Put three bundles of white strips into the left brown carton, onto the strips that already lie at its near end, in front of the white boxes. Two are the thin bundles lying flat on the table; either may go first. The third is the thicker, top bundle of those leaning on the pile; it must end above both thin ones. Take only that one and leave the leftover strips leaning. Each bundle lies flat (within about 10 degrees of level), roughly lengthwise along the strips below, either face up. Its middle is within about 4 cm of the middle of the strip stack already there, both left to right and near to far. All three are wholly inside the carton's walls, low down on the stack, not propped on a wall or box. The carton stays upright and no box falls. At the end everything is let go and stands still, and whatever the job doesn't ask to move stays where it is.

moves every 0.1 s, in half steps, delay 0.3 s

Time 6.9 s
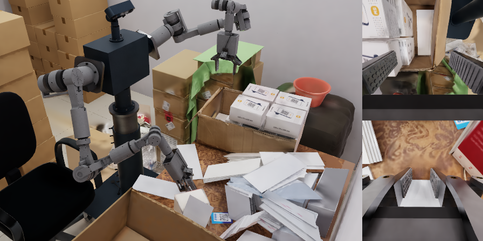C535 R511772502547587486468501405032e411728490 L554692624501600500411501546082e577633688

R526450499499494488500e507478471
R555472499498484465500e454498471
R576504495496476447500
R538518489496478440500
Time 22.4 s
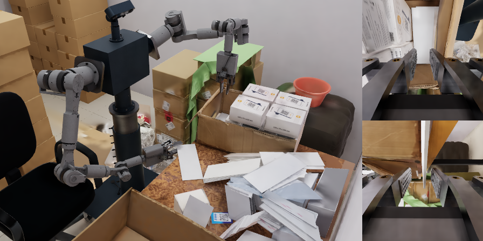C535 R499773583585505552496600498035e383735494 L554712619501600499412501547022e579649685

hold
R500500500500500500465 L500500500500500500514
R500500500500500500465 L500500500500500500514
R500500500500500500477 L500500500500500500511
hold
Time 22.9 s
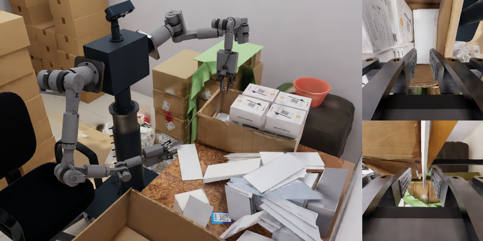C535 R499773583585505552496600498024e383735494 L554712619501600499411501546025e579648685

hold
hold
hold
hold
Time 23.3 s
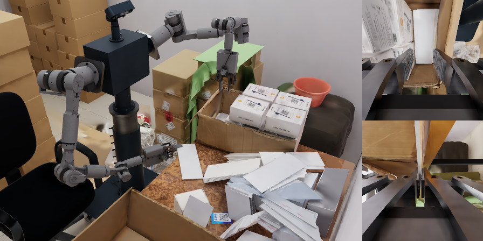C535 R499773583585505552495600498002e383735494 L554712619501600499411501546034e579649685

hold
L493490486496492512500
L487480470492484524500
L485470460487478535500
L481466453486472543500
R496484498 L481464450485470546500
R493466497 L479462451485472546500
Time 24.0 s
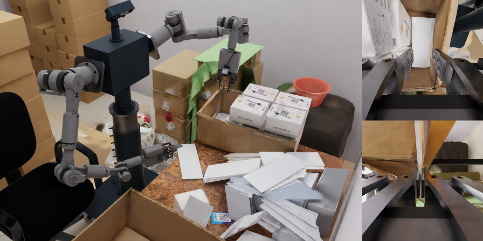C535 R499773583585505552495600498002e382735493 L552709613484599493408488537034e579650686

R484438494498502497499 L481464453488474547500
R476418489496502493499 L484464451488474547500
R471398493489500476499 L484464451488476547500
R469380497482496459499 L483462449489476548500
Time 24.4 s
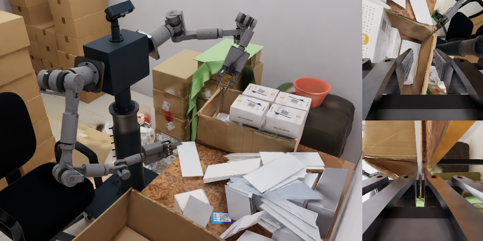C535 R498766583586505552497600496002e379734492 L547700603454586477411458521034e580655690

R491372516484482455499 L483464449491476547500
R516372531487470458499 L482468452489480545500
R538370539487462463499 L477480455492484539500
R552372542488458467499 L472490458495488532500
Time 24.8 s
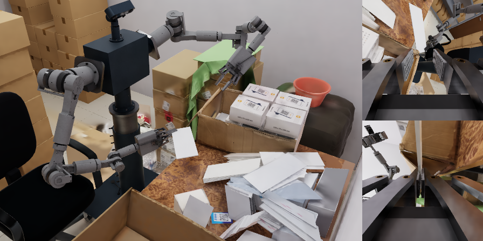C535 R493742583582489556521597488002e380729485 L543692591433562459429431510034e580663691

R552394535490468471499 L470502470497494517500
R545416528493476476499 L471514478
R523456516498488489499 L484508491
R509490503
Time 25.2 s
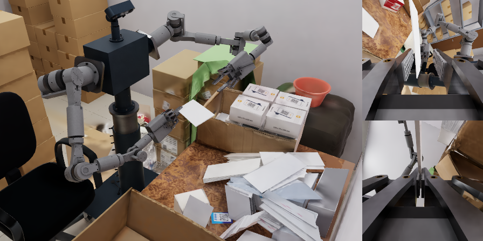C535 R502714591559475577549587491002e406715474 L538689582425543450446416508034e579671691

hold
hold
hold
hold
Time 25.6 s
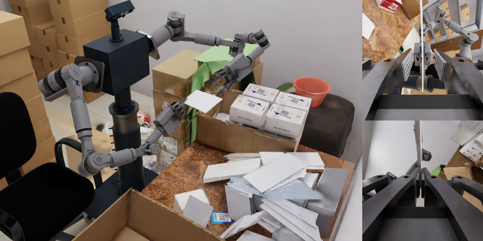C535 R505710593554474580552585492002e416709473 L536689581425543450446416509034e578673690

L483510489500500500495
L469518479503502501495
L460524476
L455526472
L462520479
L474514486
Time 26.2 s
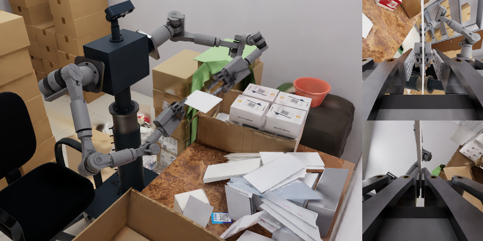C535 R505710593554474580552585492002e416709473 L531692577425543450446416508029e578674688

L488506493
hold
hold
hold
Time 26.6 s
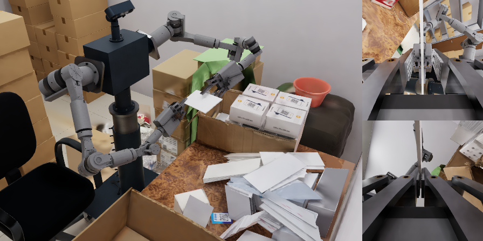C535 R505710593554474580552585492002e416709473 L525696574424543451446416508029e577676685

L500500500500502500470
L500500500500502500470
L500500500500500500482
hold
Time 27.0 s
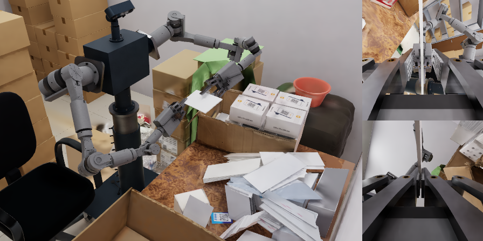C535 R505710593554474580552585492002e416709473 L525696574424543451446416508019e577676685

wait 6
R500500500500500500514
R500498500500500500511
R500500500500500500509
hold
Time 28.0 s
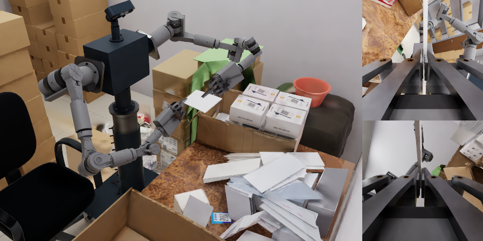C535 R505710593554474580553585492002e416709473 L525696574424544451446416508001e577676685

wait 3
R482508473
R464516447
R483530425488506503500 L514502517502508489499
R502540410477512506500 L529502536507514478499
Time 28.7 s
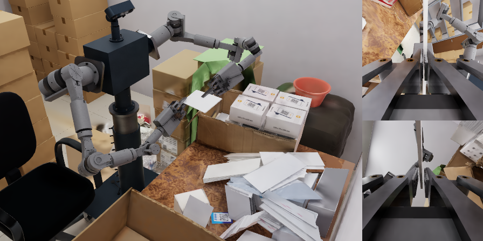C535 R504710591553473580553584493010e414707470 L525696574424544451446416508001e577675684

R553540410461520509500 L539496548510520472499
R599546410448528516500 L549496559511526466499
R613538410445534518500 L553496561513526465499
R615532413446534519500 L553498558513526465499
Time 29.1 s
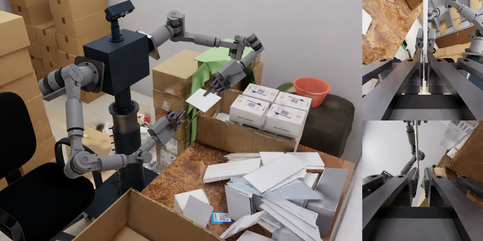C535 R506719574562491578546584472010e410697462 L529697581426556462436424510001e578668682

R614532412446536519500 L553500558511528466499
R610530412447536518500 L553500558511528466499
R609528411446536519500 L553502558511528466499
R611522407443538519500 L553504558512528468499
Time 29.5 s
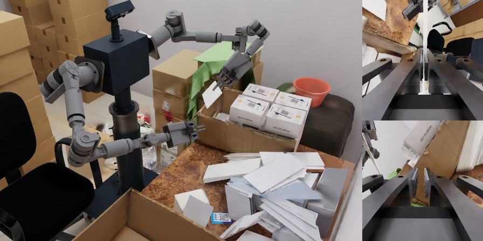C535 R531729554578532553520569430010e421678460 L542697595438577483421441520001e577656677

R608516409440536518500e609464584 L554506555512530468499
R603518410438532522500e610480604 L554506555514530467499
R581512434451524521500 L546508544512524475499
R562512452461520517500 L534506533509520482499
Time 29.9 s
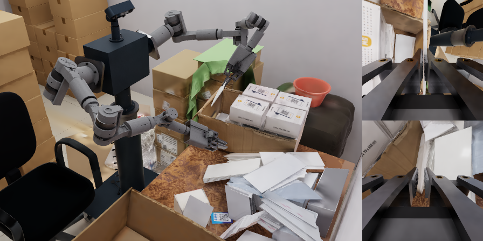C535 R554737531580559509487532406010e441665471 L554698608458591502415460534001e576648673

R531504474479510509500 L517504518503510491499
R509500503 L504500502
hold
hold
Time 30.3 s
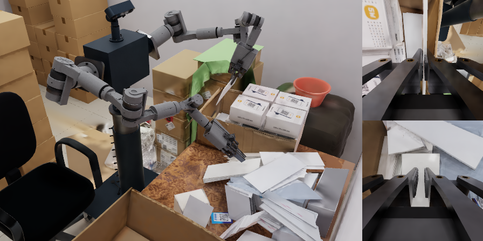C535 R567740519571567479470501405010e457662487 L561699616473595514415470544001e575645672

hold
R502500499 L492532506
R504500495 L482562509
R504500495 L475590517
R504500495500502500500 L470606520
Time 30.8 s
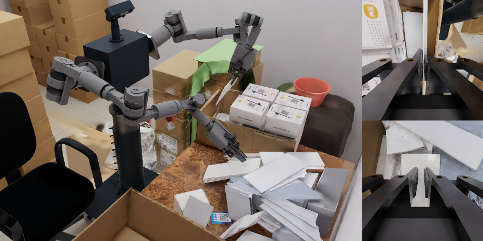C535 R567740520571567479471501404010e457662489 L560702616473596513415470544001e576647673

L468612521
L468610521
L470602520
L472594519
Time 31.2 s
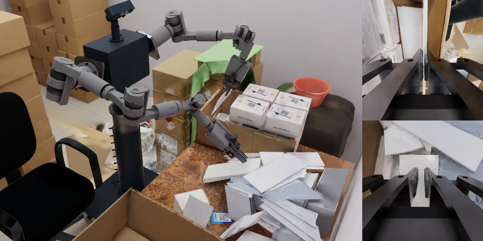C535 R568740519571567478470501405010e458662489 L554723619473596513416470545001e578657679

L479574516
L484554513
L488538508
L492526506
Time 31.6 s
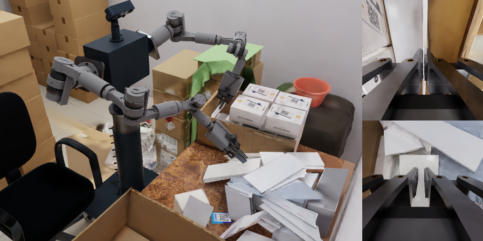C535 R568740519571567478470501405010e458662489 L549742622473595514415470544001e578667683

L497512502
hold
hold
hold
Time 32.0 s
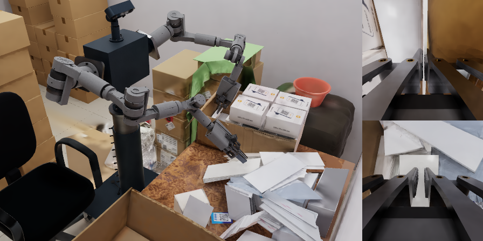C535 R568740519571567478470501405010e458662489 L547748623473595514415470544001e578671684

R524496493497500492500 L500500500500500500523
R548490485494500484500 L500500500502500499523
R562494481492502481500 L508504497498500494520
R569498478493502478500 L514506493492500488506
R549506484497500488500 L518508491491500482500
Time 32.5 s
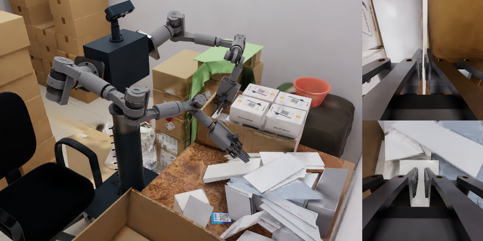C535 R573738517575562477470501405010e458664491 L547748623473595514415470544018e578671684

R526516492499500496500 L522512490490500478500
R514512496 L522514490489500476500
R504510499 L521516491489500476500
R503508501 L516500494491502482500
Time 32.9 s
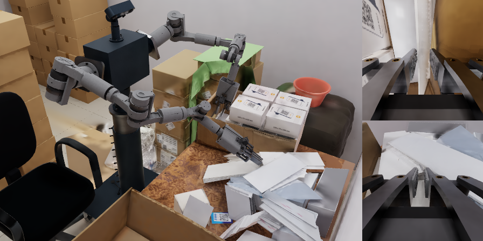C535 R584739513581553475470501405010e460669495 L551750620486599507412484546023e578671686

R503506501 L512482497494502487500
R502504499 L506438498498500494500
R502504499 L500398500
L503368493
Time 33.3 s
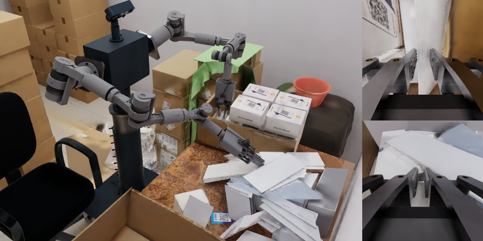C535 R585741513581553474469501405010e461670497 L554750619500600500412500547023e578668687

L502360496
L501380497
L503402493
L501448494
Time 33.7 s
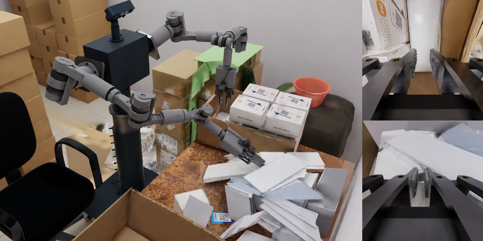C535 R586741513581553474469501405010e461671497 L554725620500600501412499547023e579658686

L501486497
hold
hold
R494504502502500506500
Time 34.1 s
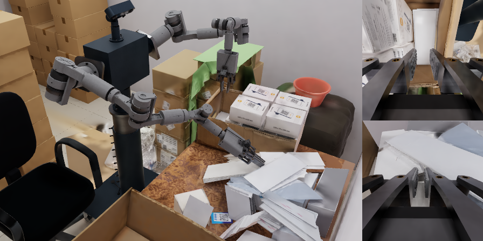C535 R586741513581553474469501405010e461671497 L554712619500600499412501547023e579649684

R488506503502500511500
R483508507506500516500
R478512507507500522500
R474516508509500532500
R468520509513502542500
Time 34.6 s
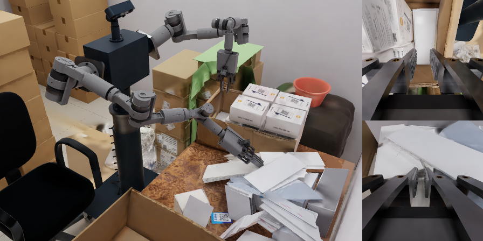C535 R584742514578558476470500405010e461669497 L554712619500600499412501547023e579649684

R462520511513502537500
R456524513511502531500
R450526519508500519500
R448526520504500507500
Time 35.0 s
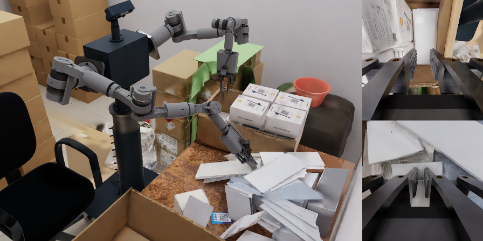C535 R576747516557580482469500405010e463665500 L554712619500600500412501547023e579649684

R443530516
R443530516499500503500
R442530517e480522470
R440532518e479526468
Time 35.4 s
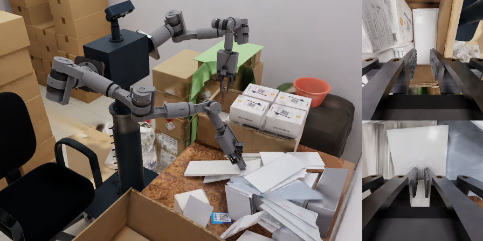C535 R566752520550585485469501405010e462666498 L554712619500600500412501547023e579649684

R442532517501500502500
R442530517
R442530517502500503500
R442530517
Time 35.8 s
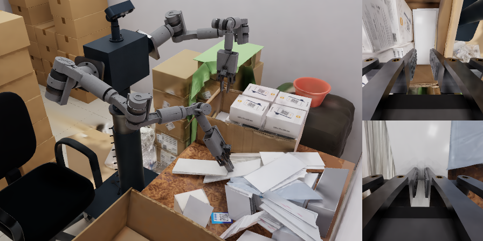C535 R552760524548586485469501405010e458669491 L554712619500600500412501547023e579649684

R440532518501500504500
R443530519
R452526515e486526490
R462520511501500502500e486526490
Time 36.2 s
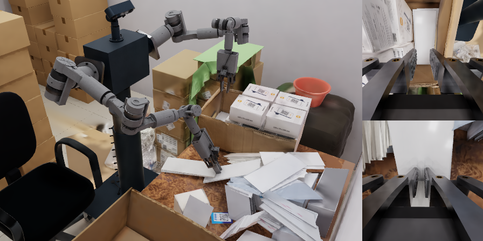C535 R539766528546588485469501405010e455672487 L554712619500600500412501547023e579649684

R483500507
R500480500
R499458498506498501500
R492444498512498499500
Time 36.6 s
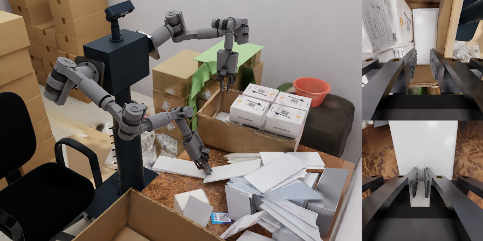C535 R531770531544589486469501405010e453675485 L554712619500600500412501547023e579649684

R463466498533498492500
R436494502553494486500
R410514495561498483500e329546376
R399522486565506478500e306554396
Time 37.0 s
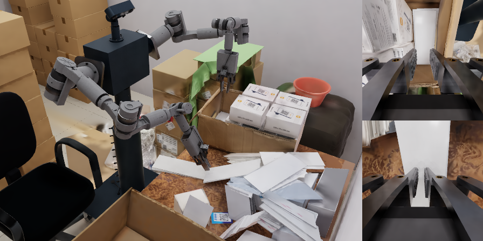C535 R529760533548588500472516405010e443673476 L554712619500600500412501547023e579649684

R389518495565512476500
R374522488564518477500
R365516496563522475500
R362514498558526476500
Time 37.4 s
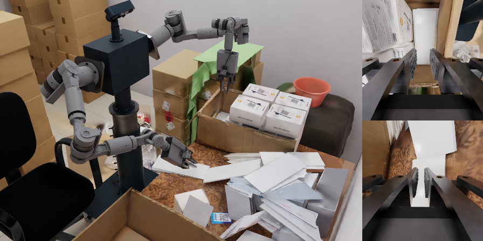C535 R509762534563568539478563425010e410679456 L554712619500600500412501547023e579649684

R353520507555528478500
R354524511553532479500
R370538522544536483500
R385542533539538483500
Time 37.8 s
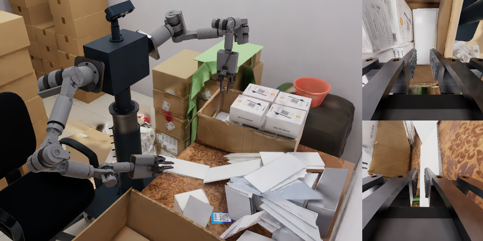C535 R482761534582530549487593465010e380689454 L554712619500600500412501547023e579649684

R427542534528528491500
R468534531517520496500
R494512516508510497500
R499502506
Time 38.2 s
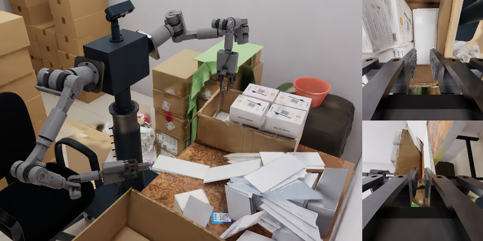C535 R458770540594508532493600495010e360708466 L554712619500600500412501547023e579649684

hold
hold
hold
R500500500500500500533
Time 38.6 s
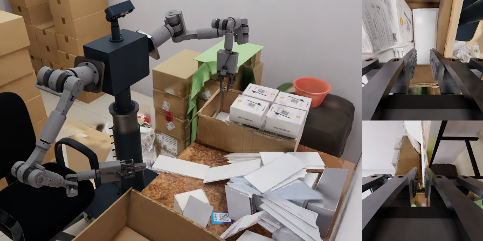C535 R457771542596505528495600499010e356714473 L554712619500600500412501547023e579649684

R500500500500500500533
R501498502500500500525
R500500500500500500507
hold
hold
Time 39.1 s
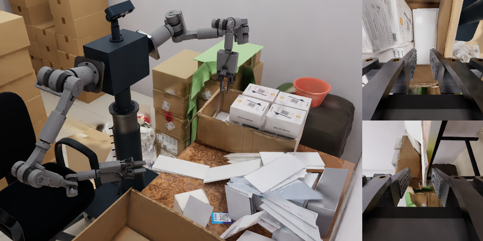C535 R457771542596505528495600499042e356714473 L554712619500600500412501547023e579649684

hold
R516500506
R532502512
R544502516
R551500519
R550500517
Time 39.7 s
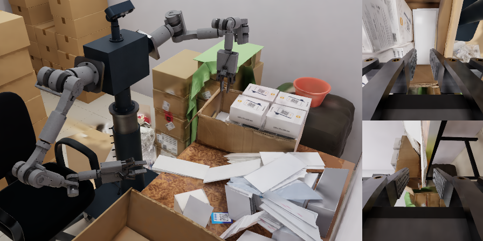C535 R460771542596506528495600498042e358716473 L554712619500600500412501547023e579649684

R543500514
R531500511
R521500506
R509500503
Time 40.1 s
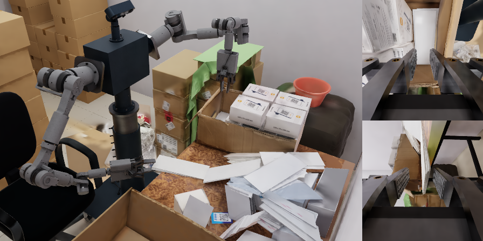C535 R470771546596505528495600499042e362719475 L554712619500600500412501547023e579649684

hold
hold
hold
R500500500500500500460 L486494471491490508513
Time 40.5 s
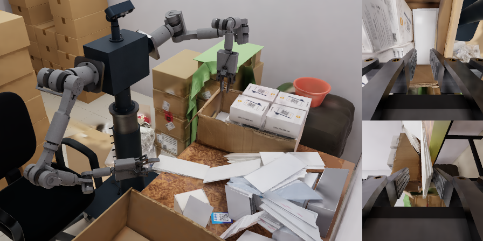C535 R473772547596505528495600499042e364721476 L554712619500600500412501547023e579649684

R500500500500500500460 L473486441483478518513
R500500500500500500469 L463478419479470526510
R500500500501500502488 L454474403476466533500
R502500499500500500489 L454476399476468536500
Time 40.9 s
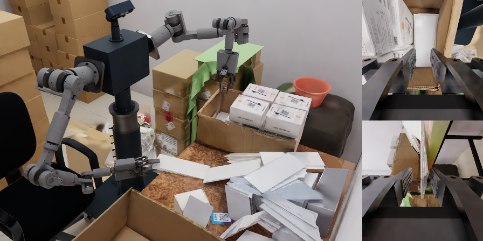C535 R473772547596505528495600498012e364721476 L552711613494600493408497539032e579650684

R500500500500500500489 L456478397475468538500
L461480399477468542500
L463482397479468545500
R496482498 L469484396481468547500
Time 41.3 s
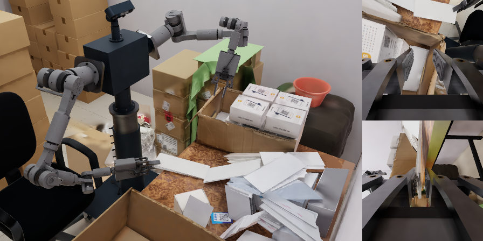C535 R473772547596505528495600499012e364721476 L542705591473592470404477517034e579655682

R492462498 L473486395481468547500
R495428489501502494490 L478492399481470547500
R499402481503506491490 L480496398482472548500
R530386466506516477490 L483502398484470549500
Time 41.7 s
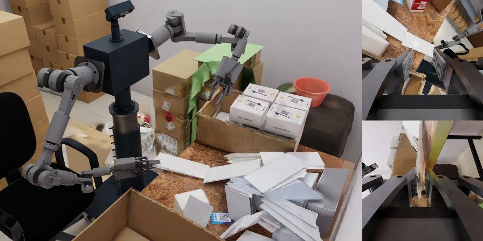C535 R473768547596506528494600499012e362719475 L535701567454572447416446500034e577666679

R557378452511526462490 L484506400486470548500
R572376445513530455490 L479512408488478539500
R578370443515530454490 L475518416491484530500
R564394455512524461490e530556559 L474518440496490515500
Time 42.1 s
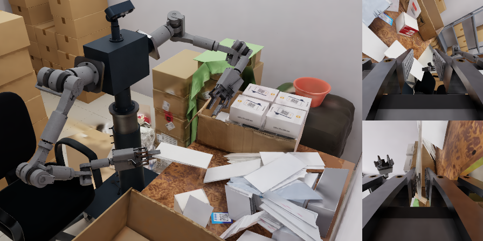C535 R479744539598488516512599504012e361719476 L532699544447544427442419493034e573680675

R552412463509520467490e529550558 L474518457497496507500
R526458481504512485490 L484508479
R506492498 L495502496
hold
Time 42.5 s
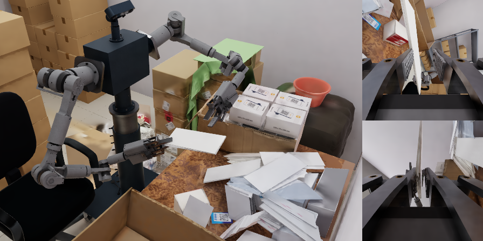C535 R492722529591459495541591508012e366728485 L527702530448532421455411493034e568689668

hold
hold
hold
L488506486500500500496
